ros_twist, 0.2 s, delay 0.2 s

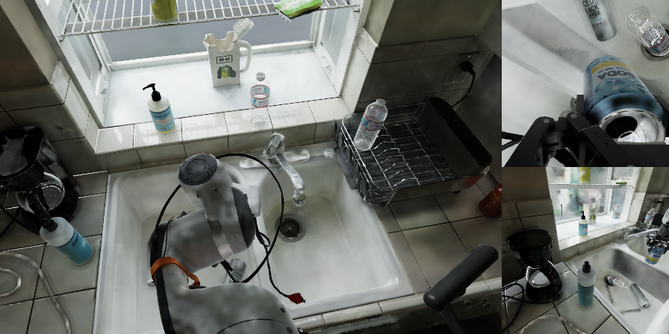R 431 31 118, 13 -15 -98, 78 63 1, 66. Camera 61 36 885, 59 -7 -80, -13 -99 -1

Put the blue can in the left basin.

twist: {linear: {x: 0.014, y: 0.154, z: -0.212}, angular: {x: 0.02, y: 0.06, z: 0.49}}
gripper: {position: 0.065}
